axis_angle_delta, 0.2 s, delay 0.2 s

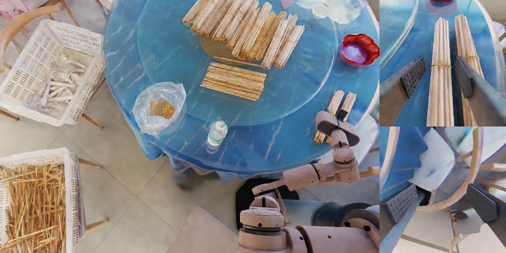R 430 -430 136, 3 -2 -100, -5 -100 2, 82. L 453 -64 45, 67 -36 -65, -48 -88 0, 48. Camera 102 525 982, 28 3 -96, 3 -100 -2

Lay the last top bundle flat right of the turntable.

right position: 0.0 0.0 0.0
left position: 0.2 0.2 4.2; rotation: 0.44 -0.84 -0.32 0.5; gripper: 4.8
